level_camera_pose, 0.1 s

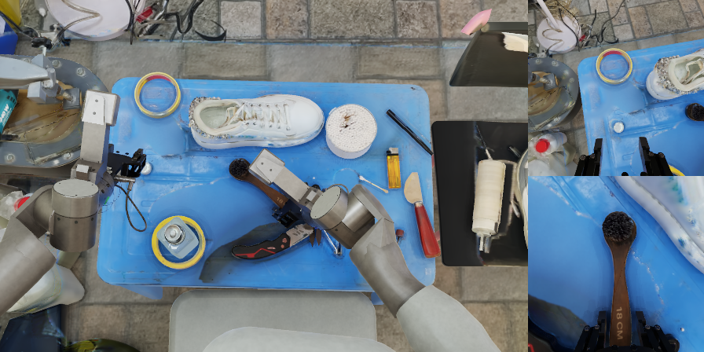R 41 1264 260, -33 90 27, 63 0 78, 35. L -239 1094 312, 10 82 57, 98 0 -18, 44. Camera 1281, 0 97 24, 100 0 0
R510816315467590527563500578035 L440774328510582557598500482044

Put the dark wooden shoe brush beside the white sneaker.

R510816315467590527563500578037
